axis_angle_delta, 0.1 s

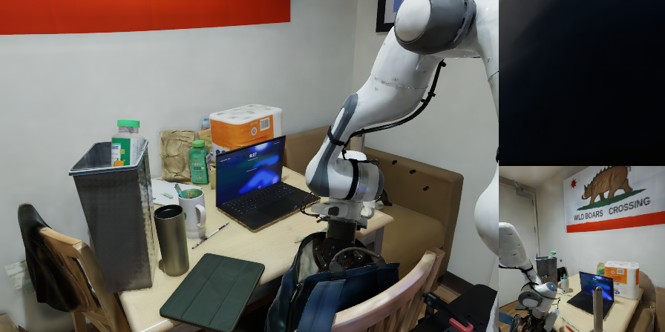R 406 -18 2, -25 38 -89, -84 -55 0, 7. Camera -93 531 621, 80 -48 -36, -53 -85 -4

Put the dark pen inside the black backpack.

position: 0.1 0.0 -0.1; rotation: -0.48 0.25 -0.84 0.1; gripper: 0.0
